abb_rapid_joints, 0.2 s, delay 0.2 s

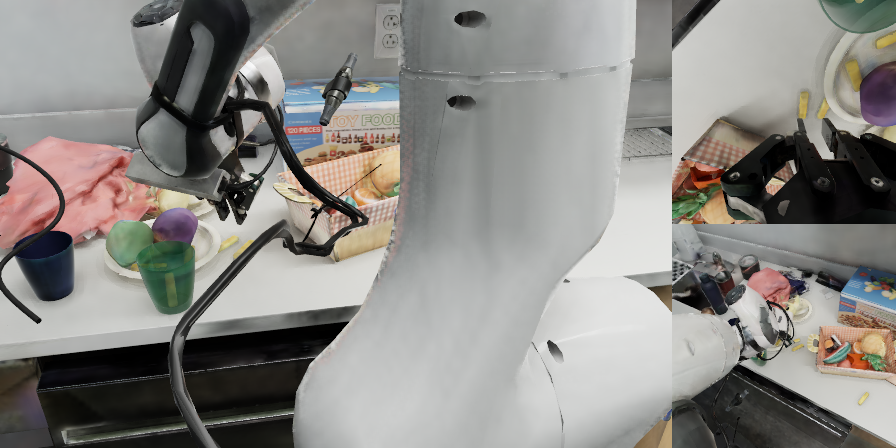R joints 17 10 4 -128 -34 149 78, 570 191 284, 33 -15 -93, 48 87 3, 25. Camera -262 130 727, 86 -10 -49, -12 -99 0
MoveAbsJ [17.4,9.6,3.9,-128.4,-33.5,148.9,78.4], vmax, fine, tool0;
g_MoveTo 25.1;

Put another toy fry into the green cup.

MoveAbsJ [15.2,14.1,4.2,-121.9,-27.4,144.8,72.6], vmax, fine, tool0;
g_MoveTo 25.3;
